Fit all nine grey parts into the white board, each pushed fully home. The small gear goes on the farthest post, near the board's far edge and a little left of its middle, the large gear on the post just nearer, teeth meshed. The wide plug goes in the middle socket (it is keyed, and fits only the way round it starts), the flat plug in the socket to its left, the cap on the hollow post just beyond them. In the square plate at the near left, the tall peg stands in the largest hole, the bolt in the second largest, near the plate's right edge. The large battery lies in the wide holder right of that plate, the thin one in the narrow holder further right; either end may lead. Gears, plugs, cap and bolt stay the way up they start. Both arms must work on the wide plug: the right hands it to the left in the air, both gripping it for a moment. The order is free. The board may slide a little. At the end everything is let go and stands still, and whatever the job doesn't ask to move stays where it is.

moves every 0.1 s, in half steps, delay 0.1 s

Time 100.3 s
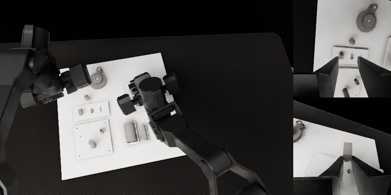C565 R496678345476550583590479539009 L446665330515596523592478533028

R451478412512480477491 L611494518495480469500
R457478425510484481491 L609494517495480471500
R471484449507490487491 L596502504496486479500
R481488468505494490491 L583512491497492486500
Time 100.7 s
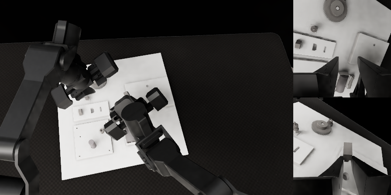C565 R486673328471547583579462549009 L468664333531593522580462546028

R493494487503498494491 L558514486499496494500
R498496496 L537510488
L515504493
L502504498
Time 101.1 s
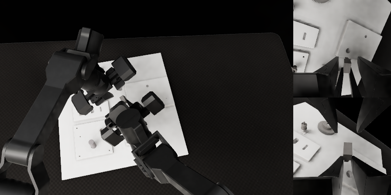C565 R485672325471547584577459549009 L479667330534591522577460549028

hold
hold
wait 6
L506506499500506500500
L512512499502512502500
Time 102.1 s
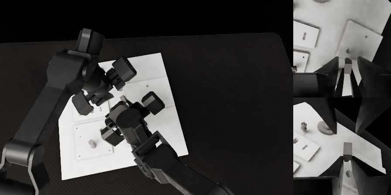C565 R485672325471547584577459549009 L479667330534591522577460549028

L514520497502510502500
L517522496502506502500
L513518495
L508512497
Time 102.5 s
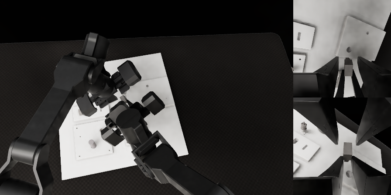C565 R485672325471547584577459549009 L482671329534592521581460543028

L502506498500500500472
L500502500500500500472
L500500502500500500487
L500498500500500500492
